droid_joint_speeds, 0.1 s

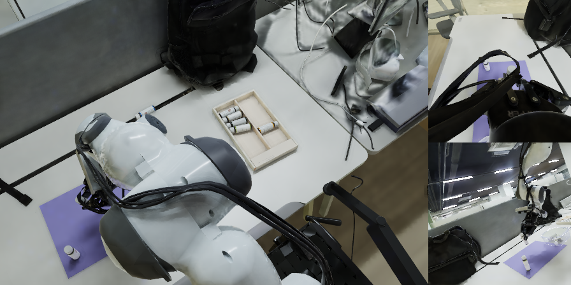R joints 11 27 -9 -122 76 128 41, 567 165 128, 12 72 -68, 99 -16 0, 22. Camera 37 102 1117, 41 -30 -86, -59 -81 0

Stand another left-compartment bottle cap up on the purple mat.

[-0.04, 0.20, 0.18, 0.11, 0.36, -0.12, -0.24, 1.00]
